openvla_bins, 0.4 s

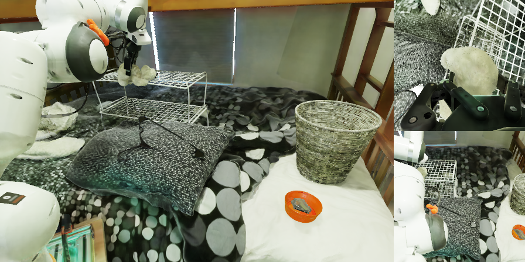R -309 -284 1029, -28 67 69, 8 -70 71, 73. Camera 621, -4 -87 -49

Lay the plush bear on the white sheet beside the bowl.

135 112 101 129 129 128 98
